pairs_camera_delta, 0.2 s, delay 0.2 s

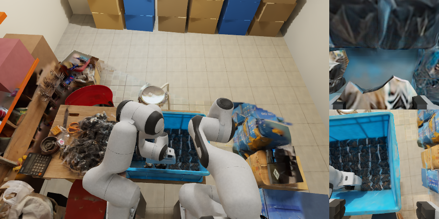R 229 125 994, -5 53 85, 99 16 -4, 78. L -27 390 1303, -3 85 52, 100 4 -1, 64. Camera 1382, 3 -53 -85

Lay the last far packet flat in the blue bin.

L: position x=-9 y=+27 z=+36 rotation rx=+0.5 ry=-0.5 rz=+0.4 grip=-7
